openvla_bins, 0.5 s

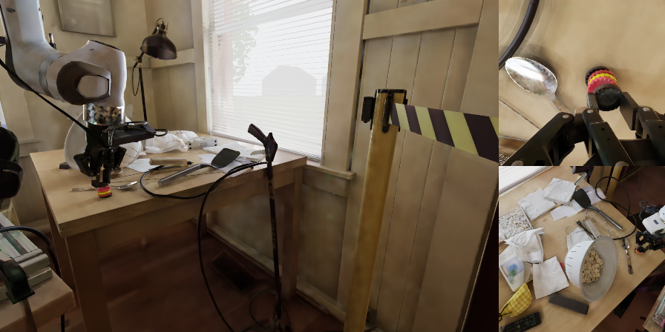R -399 40 714, -24 90 37, -40 26 -88, 30. Camera 283, 0 -96 -28

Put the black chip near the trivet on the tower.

128 132 131 128 128 128 43
